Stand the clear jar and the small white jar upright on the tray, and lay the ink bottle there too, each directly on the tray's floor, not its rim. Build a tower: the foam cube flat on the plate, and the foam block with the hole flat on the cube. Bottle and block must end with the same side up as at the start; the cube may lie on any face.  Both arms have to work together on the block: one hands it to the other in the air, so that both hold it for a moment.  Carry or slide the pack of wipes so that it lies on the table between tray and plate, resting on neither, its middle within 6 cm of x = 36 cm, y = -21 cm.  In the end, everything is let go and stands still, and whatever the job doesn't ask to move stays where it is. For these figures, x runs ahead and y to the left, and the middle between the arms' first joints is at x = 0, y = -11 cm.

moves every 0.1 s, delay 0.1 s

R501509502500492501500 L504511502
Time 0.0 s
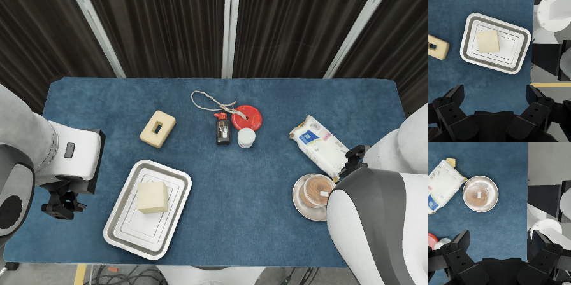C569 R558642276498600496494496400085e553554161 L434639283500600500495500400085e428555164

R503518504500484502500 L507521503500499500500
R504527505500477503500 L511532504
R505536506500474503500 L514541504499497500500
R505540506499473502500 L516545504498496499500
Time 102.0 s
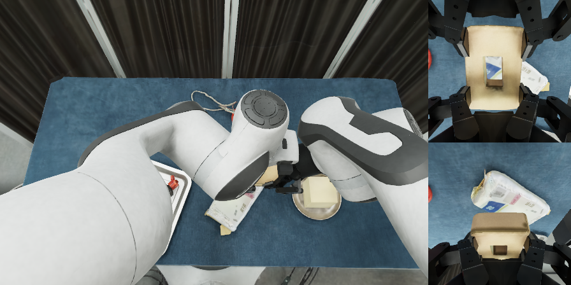C569 R526679300439579499500499400057e555549214 L514679301500600500501500400059e446553226

L501498499
L501498499
L501498499
L501499499
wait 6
L501499499499501500526
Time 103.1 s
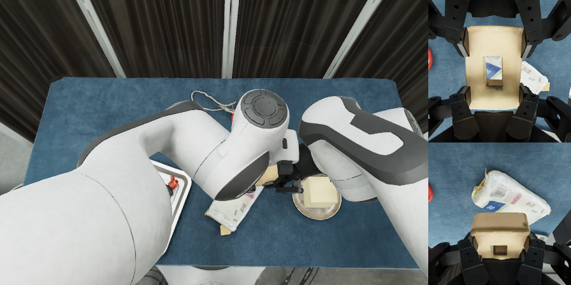C569 R526679300439579500500500400057e555549214 L514679301500600501501501400059e446553226

L501499499499501500526
L501500499499501500526
L501500499499500500519
R499499498 L499502501499500500507
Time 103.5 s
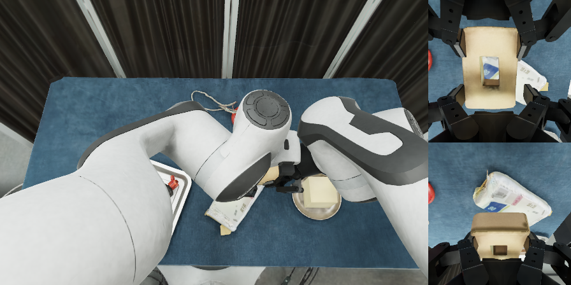C569 R527679301440580500500501400057e555549214 L514678300500600501500501400081e446553225

R499499498 L497504503
R499498498 L497505504
R499498498 L497505504
R499498499 L498505504
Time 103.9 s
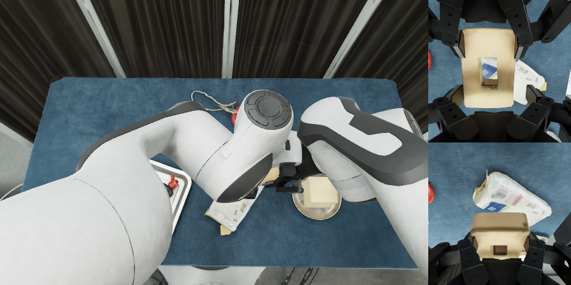C569 R527679301440580500500500400057e555549214 L514677299500600500500500400085e446552225

R499498499 L499505503
R499498499 L500505502
R499498499 L501505502
R499498499 L499489501
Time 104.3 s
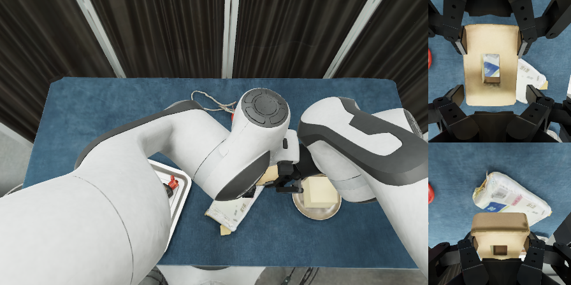C569 R527679301440580500500500400057e555549214 L513678300500600500500500400085e446552225

L496472501
L494462501
R512499499 L485459499
R523500497 L477461496
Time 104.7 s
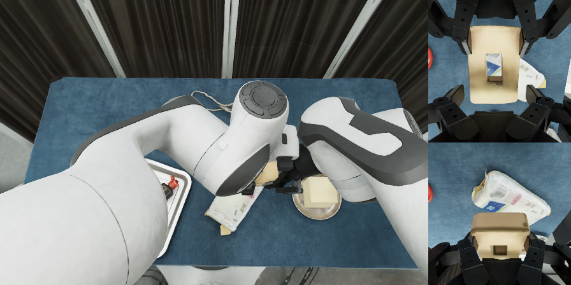C569 R526679300439579500501500400057e555549214 L513675301500600498500498400085e445552224

R534501496 L468468493
R541503494 L462476491
R544503493 L458482490
R543504492 L456485489
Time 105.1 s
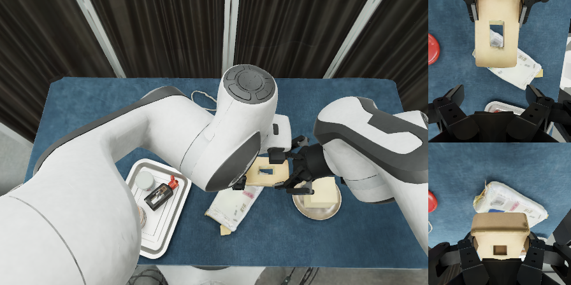C569 R536679299439579501497499400057e557549214 L505666302501600498500498400085e442549217

R542504492501497499490 L457486488
R541505492501497499490 L457485488
R541506493501497498490 L458485487
R542506494501496498490 L458484487
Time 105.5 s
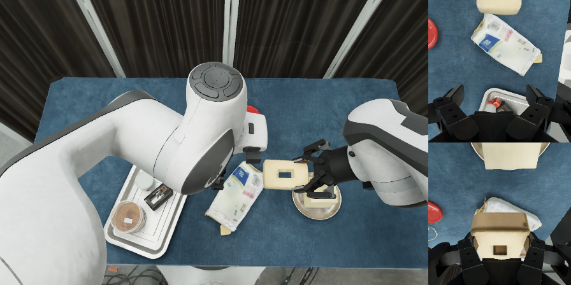C569 R546680298439579501496499400057e559549213 L496665301501600498500498400085e439548212

R542507494501496499490 L469487488
R542507495501496499490 L480489489
R544508496500496499490 L489492491
R544510497500496498490 L494493492
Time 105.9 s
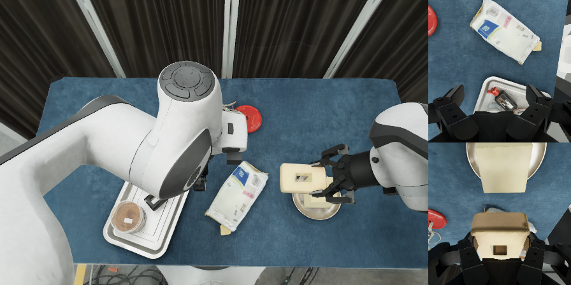C569 R556680295438579503496500400057e561549213 L488663300500600499500499400085e436547207

R534510499499496498490 L496494492
R531513500499495498490 L496494493
R528514499499495498490 L496494493
R528514499499495498490 L497495494
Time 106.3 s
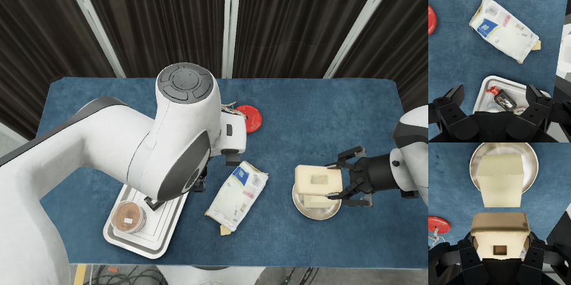C569 R565680294438579503495500400057e562549214 L487662299500600499500499400085e436547205

R525513499499495498490 L498497496
R521515499499495498490 L500499498
R517516500499495498490
R515518500499495498490 L502502501
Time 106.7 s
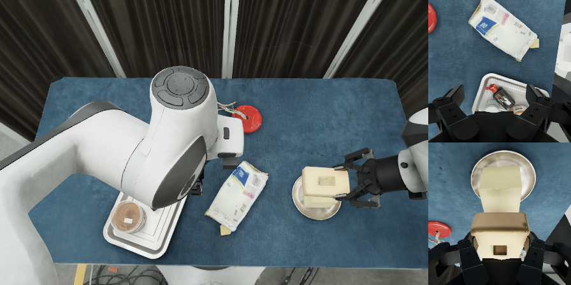C569 R570681294439579503495500400057e563550216 L486661298500600500500500400085e435547202

R514518500499495499490 L503502501
R514518501499496499490 L503502501
R514518501500496499490 L503502501
R513516502500497499490 L503502501
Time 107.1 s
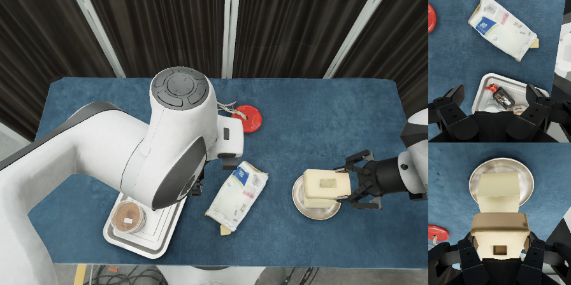C569 R571684293439579502497499400057e563551219 L486661298500600500500500400085e435547202

R511513503500497499490 L502502502
R509511504 L502502502
R508509505 L501502502
R508508504501497500490 L501502502
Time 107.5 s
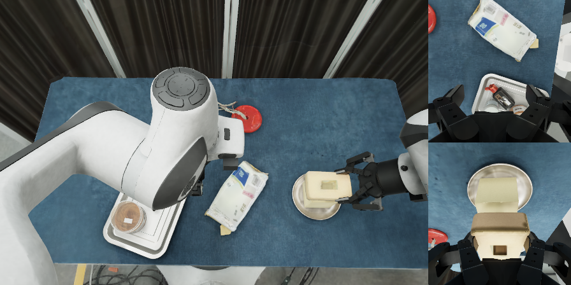C569 R572686292439580501497499400057e563551221 L486661297500600500500500400085e435547202

R508508504501497500490 L501502502
R507508504 L501501502
R505507503 L501501502
R502504502 L501500503
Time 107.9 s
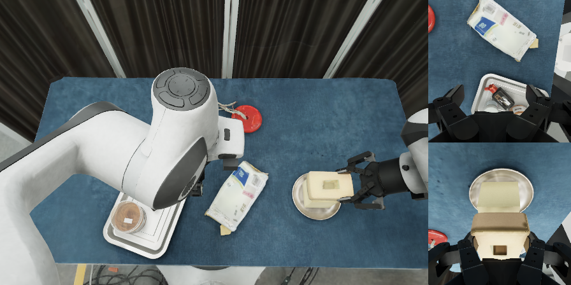C569 R574687293440580500499500400057e564552223 L486661297500600500500500400085e435547202

L501499503
R498498501 L501499503
R497497500 L501499502
R497496500
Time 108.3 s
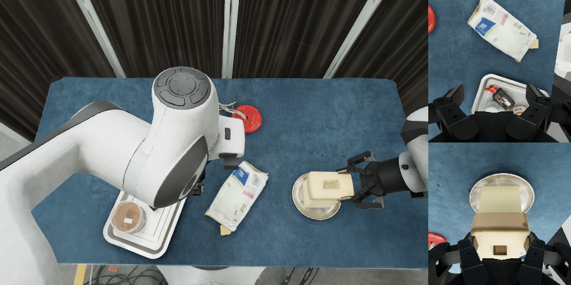C569 R575689294439580499500499400057e564553226 L486661298500600500500500400085e435547203

R498497499
R498497499
R498497499
R498497499
R499497499
R499497499
R499498498
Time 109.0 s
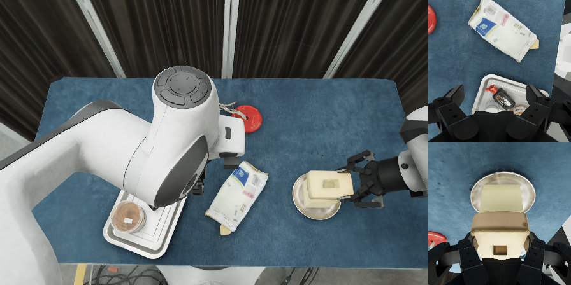C569 R574688294439580500500500400057e564553225 L487661298500600500500500400085e435547203

R499499498
R499500497
R499501498
hold
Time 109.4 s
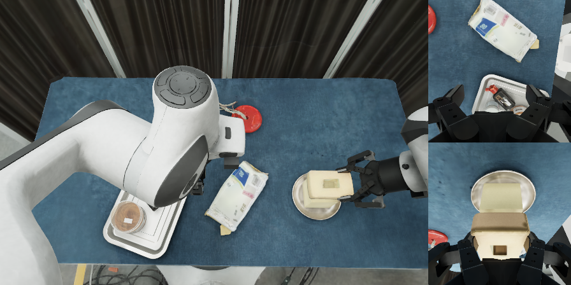C569 R574688294439579500500500400057e564552225 L487661298500600500500500400085e435547203

hold
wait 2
R501508501
R501516502
R501520502
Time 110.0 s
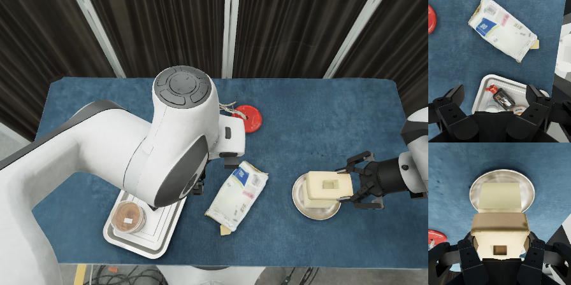C569 R574688293439579500499500400057e564553225 L487661298500600500500500400085e435547203

R503524502
R504522502
R505519502
R505514503500498499528
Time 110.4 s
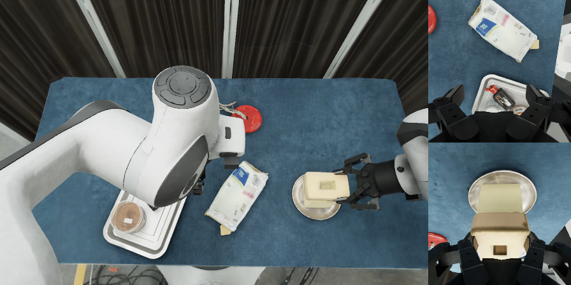C569 R573691293439579501498499400057e564553226 L487661298500600500500500400085e435547203

R505511504501498499528
R505508504500499499528
R504506504500499499522
R503503504500500499511
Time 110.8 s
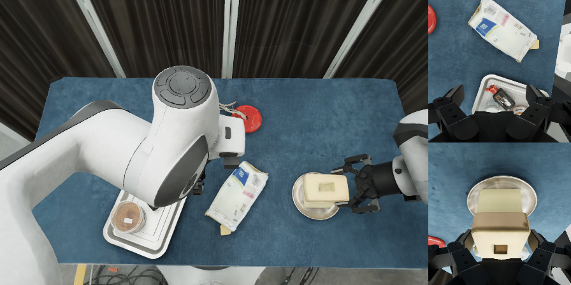C569 R574693293439579500499500400080e564554229 L487661298500600500500500400085e435547203

R502501503
hold
hold
R499498499
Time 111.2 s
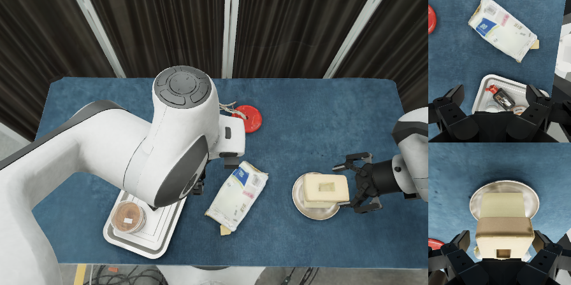C569 R574694294440580500499500400085e564555230 L487661298500600500500500400085e435547203

R499498499
R499498499
R499498499
R506483499
R513468499
R519453498
R523442496
R524436495
R523436493
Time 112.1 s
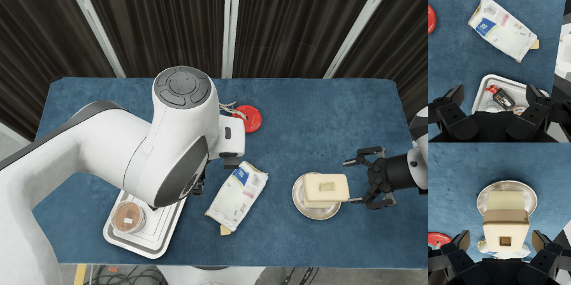C569 R580685296440580502500502400085e565553225 L487661298500600500500500400085e435547203

R515453492
R508471491497500501500
R501487490496499500500
R499497489494499500500
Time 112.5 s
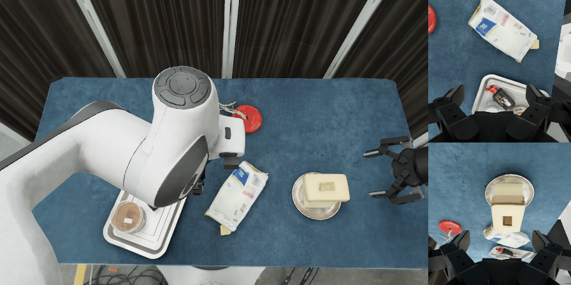C569 R585672297439579505499505400085e566550216 L487661298500600500500500400085e435547203

R499499490494499500500
R499499490494499500500
R499499493496500500500
R500499496
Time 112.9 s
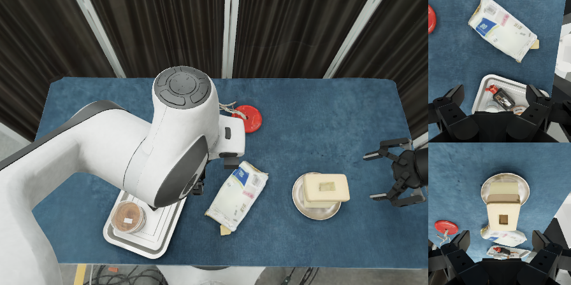C569 R585672295439579501499501400085e566550215 L487661298500600500500500400085e435547203

R501498499
R501498500
R500498501
R500498501
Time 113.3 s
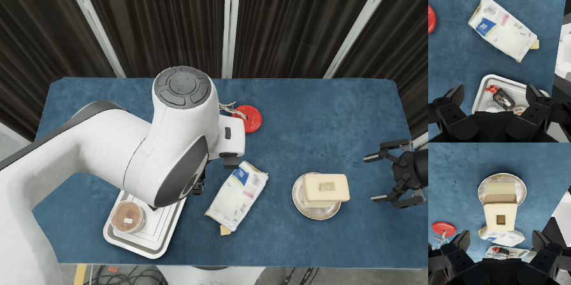C569 R585672294439579500499500400085e566550215 L487661298500600500500500400085e435547203

hold
hold
hold
hold
hold
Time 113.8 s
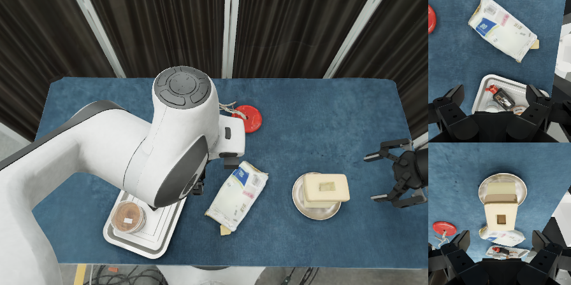C569 R585671294439579500499500400085e566550215 L487661298500600500500500400085e435547203

hold
hold
hold
hold
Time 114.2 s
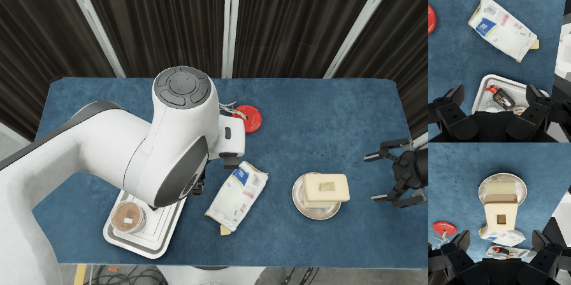C569 R585671294439579500499500400085e566550215 L487661298500600500500500400085e435547203

hold
hold
hold
hold
